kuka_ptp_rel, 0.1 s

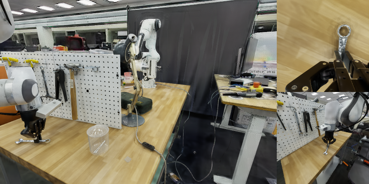R joints -2 29 21 -140 -38 166 -68, 414 209 21, 2 2 -100, -86 -51 -2, 12. Camera 170 -492 444, 82 49 -30, 52 -86 1

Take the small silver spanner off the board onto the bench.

PTP_REL {A1 0.05, A2 0.05, A3 -0.05, A4 0.02, A5 -0.06, A6 0.05, A7 0.06}
GRIP(0.4)
